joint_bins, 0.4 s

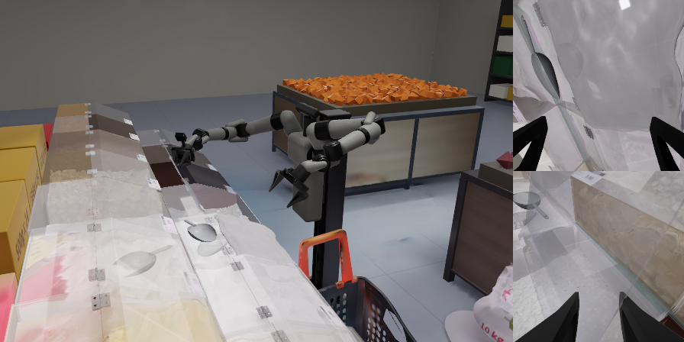R joints -58 40 -40 -92 62 22 -28, 652 -19 133, 50 82 -26, 85 -52 0, 34. L joints -73 123 -65 -113 -5 -29 -29, 374 468 139, 70 -1 -71, -68 26 -68, 87. Torso joints 499. Base. Camera 963 1830 778, -32 -88 -34, -94 34 0

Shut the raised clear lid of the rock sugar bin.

126 159 117 90 99 101 129 78 128 128 128 128 128 128 128 250 128 128 128 128
